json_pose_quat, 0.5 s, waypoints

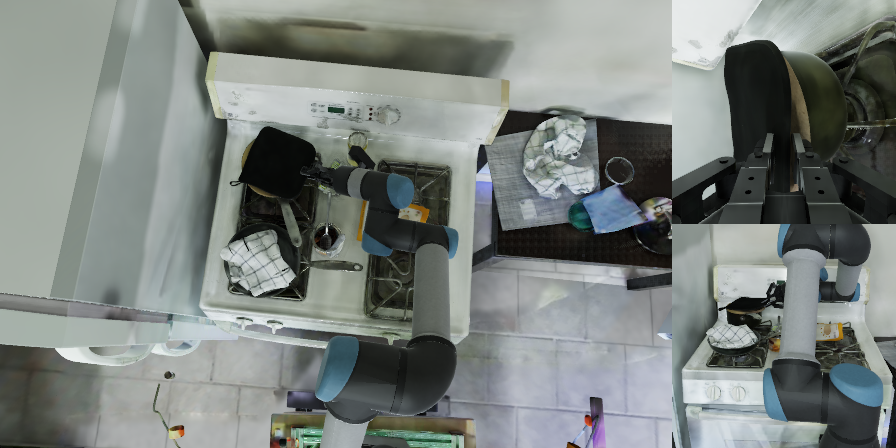R 756 276 322, 25 81 -53, -16 -50 -85, 12. Camera 351 165 1597, 21 2 -98, 10 -99 0
{"arm": {"position": [0.756, 0.276, 0.322], "rotation": [0.480, -0.864, 0.134, -0.070], "gripper": 0.012}}

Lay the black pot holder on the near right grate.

{"arm": {"position": [0.704, 0.193, 0.448], "rotation": [0.512, -0.858, -0.025, 0.010], "gripper": 0.000}}
